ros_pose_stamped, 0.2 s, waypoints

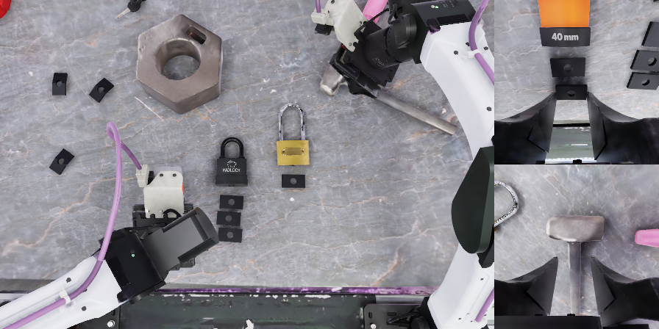R 426 -199 50, 11 40 -91, 90 -44 -8, 48. L 133 123 22, 32 0 -95, 1 -100 0, 41. Camera 142 -6 851, 15 0 -99, 1 -100 0
right_pose: {position: {x: 0.4262, y: -0.1985, z: 0.0501}, orientation: {x: -0.833, y: -0.511, z: -0.157, w: 0.146}}
right_gripper: {position: 0.0476}
left_pose: {position: {x: 0.1326, y: 0.1227, z: 0.0216}, orientation: {x: 0.987, y: 0.007, z: 0.162, w: 0.001}}
left_gripper: {position: 0.0414}

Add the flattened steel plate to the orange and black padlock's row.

right_pose: {position: {x: 0.4261, y: -0.1986, z: 0.0500}, orientation: {x: -0.832, y: -0.511, z: -0.156, w: 0.146}}
right_gripper: {position: 0.0477}
left_pose: {position: {x: 0.1373, y: 0.1244, z: 0.0215}, orientation: {x: 0.986, y: 0.011, z: 0.168, w: -0.006}}
left_gripper: {position: 0.0310}
